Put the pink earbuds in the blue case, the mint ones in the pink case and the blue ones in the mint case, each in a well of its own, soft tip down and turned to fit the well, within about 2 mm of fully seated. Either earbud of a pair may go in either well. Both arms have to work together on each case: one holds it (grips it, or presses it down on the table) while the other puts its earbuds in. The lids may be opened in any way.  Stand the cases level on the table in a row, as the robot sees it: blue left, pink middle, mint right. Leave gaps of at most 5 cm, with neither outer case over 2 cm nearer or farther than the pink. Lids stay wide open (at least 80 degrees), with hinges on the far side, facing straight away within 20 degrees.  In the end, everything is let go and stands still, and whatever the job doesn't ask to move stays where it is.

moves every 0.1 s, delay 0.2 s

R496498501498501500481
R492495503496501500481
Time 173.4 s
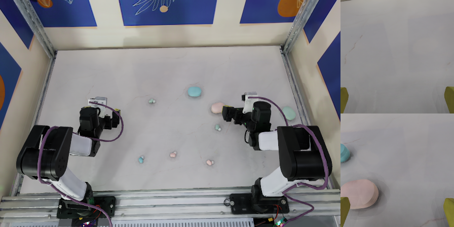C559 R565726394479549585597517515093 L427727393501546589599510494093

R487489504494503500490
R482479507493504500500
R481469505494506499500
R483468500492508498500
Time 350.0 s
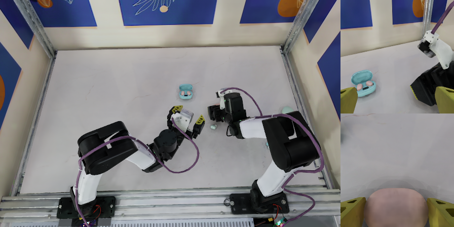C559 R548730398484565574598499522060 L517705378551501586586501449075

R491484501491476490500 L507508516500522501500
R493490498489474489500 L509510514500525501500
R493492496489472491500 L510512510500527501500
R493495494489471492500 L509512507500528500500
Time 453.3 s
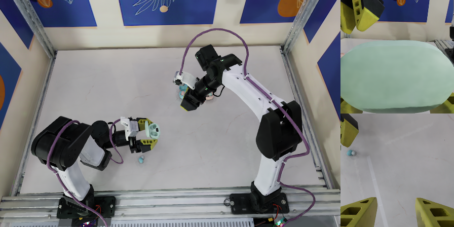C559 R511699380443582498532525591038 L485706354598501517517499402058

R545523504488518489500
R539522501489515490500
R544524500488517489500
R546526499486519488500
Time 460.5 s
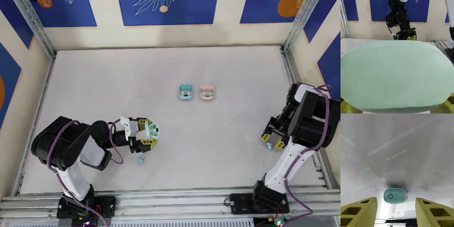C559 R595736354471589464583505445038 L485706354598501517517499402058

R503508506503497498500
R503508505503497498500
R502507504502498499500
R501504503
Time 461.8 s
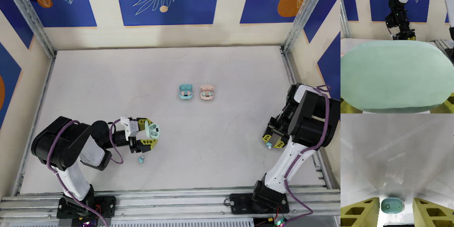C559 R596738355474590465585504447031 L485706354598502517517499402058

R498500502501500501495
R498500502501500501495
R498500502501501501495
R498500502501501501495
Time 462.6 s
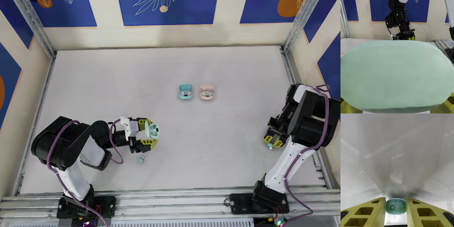C559 R596738355474590464585504448020 L485706354598502517517499402058

R499500502501501501508
R499500502
hold
hold
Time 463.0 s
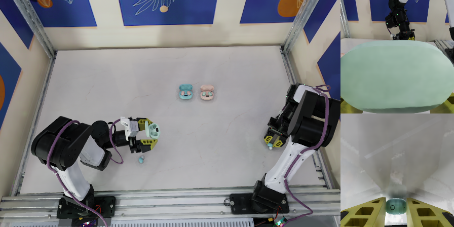C559 R596738355474590464585504448020 L485706354598502517517499402058

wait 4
R499486501
R499472502
R491463501503500501500
R483454498504499501500
R470454493506498502500
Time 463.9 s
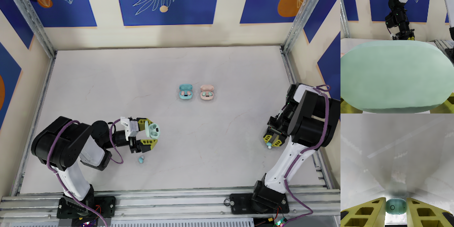C559 R595736357472590467584507447020 L485706354598502517517499402058

R462459490506498503500
R460468487504500504500
R459473484503501505500
R459474485504502505500
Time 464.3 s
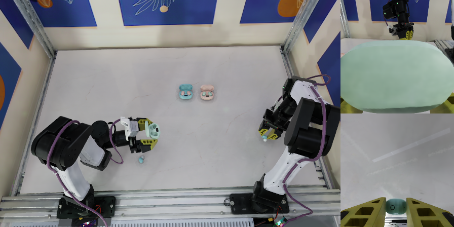C559 R585726359471593478587516454020 L485706354598502517517499402058

R458474487505502505500
R471478491504503503500
R472480493504504503500
R470481494505504503500
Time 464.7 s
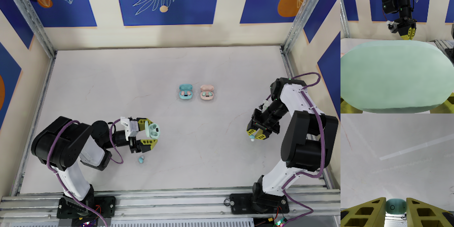C559 R571720356466592483587525458020 L485706354598502517517499402058

R462479494508503503500
R473481496507503502500
R474481499508504503500
R472482500508505503500
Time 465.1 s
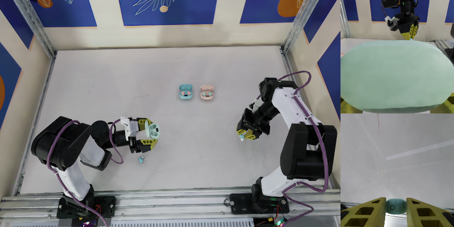C559 R560715355462592488587531462020 L485706354598502517517499402058

R464480499510503504500
R473482500509504503500
R474482502509505503500
R471482503509505503500
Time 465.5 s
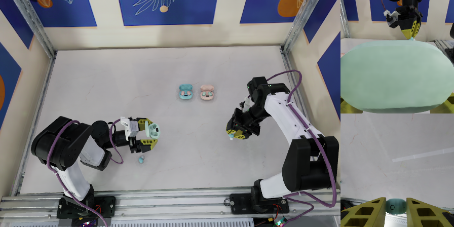C559 R549711354458591495586538466020 L485706354598502517517499402058

R463480502511504504500
R474482504510505504500
R475481506510506504500
R472480508511506504500
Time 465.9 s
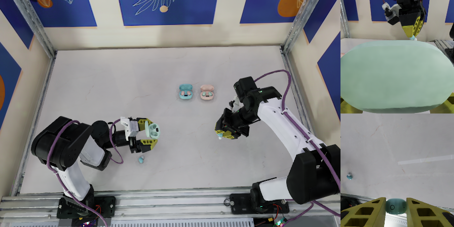C559 R538707352455589500585543470020 L485706354598502517517499402058

R463478507513504505500
R475481509512505503500
R477479512513507503500
R474478514514507504500
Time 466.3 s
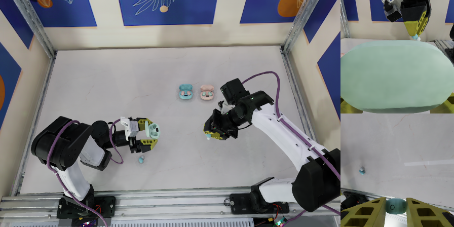C559 R527703350450586504583549475020 L485706354598502517517499402058

R466474512517506505500
R475475515515506505500
R475472518516507505500
R471469519517508506500
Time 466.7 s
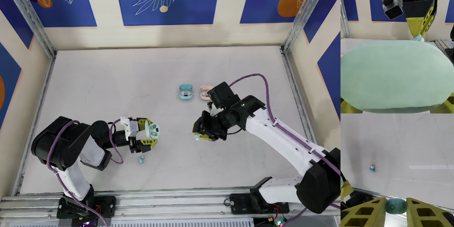C559 R517701348447585508582553480020 L485706354598502517517499402058

R461465518519506507500
R469466520517507508500
R469465524517508508500
R466466524517508508500
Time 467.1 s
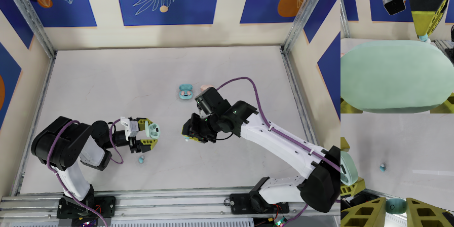C559 R508698347445582514581557486020 L485706354598502517517499402058

R459464521518506509500
R467465522516507509500
R473472523515508508500
R476477523513509508500
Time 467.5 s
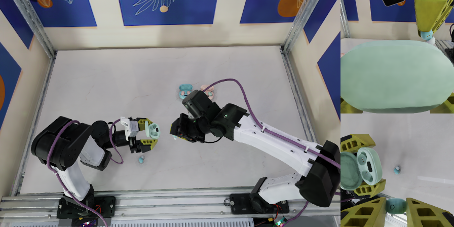C559 R498695347442579520579560492020 L485706354598502517517499402058

R475480520512508507500
R477481520511508507500
R482479520510508507500
R485479520510508507500
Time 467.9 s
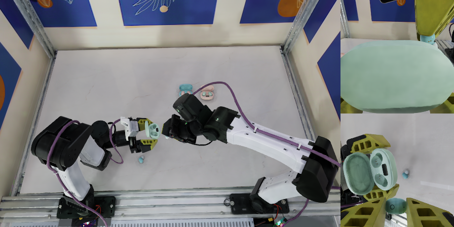C559 R492696347441578523579561494020 L485706354598502517517499402058

R487479519509507507500
R487481518508507507500
R487484517508507506500
R487486516508507506500
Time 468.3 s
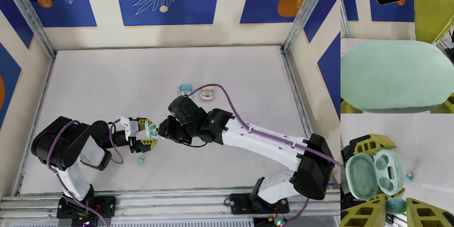C559 R490697348441576525578562494020 L485706354598502517517499402058

R488486516508507506500
R491485517507507505500
R494485517507507505500
R496485516506507504500
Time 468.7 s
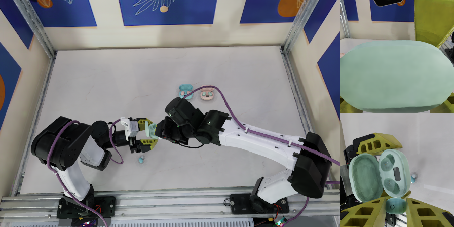C559 R487697348440575526577564495020 L485706354598502517517499402058

R496484516507506505500
R496484516507506504500
R496484515506506504500
R497486514506506504500
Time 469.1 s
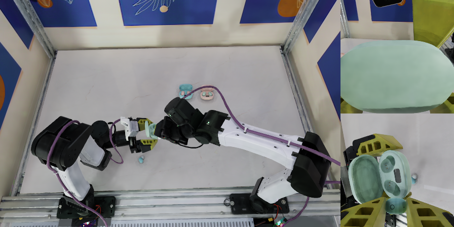C559 R487697349440575527577564495020 L485706354598502517517499402058

R497487511504504504500
R497489507503503503500
R498491504502501502500
R499493502
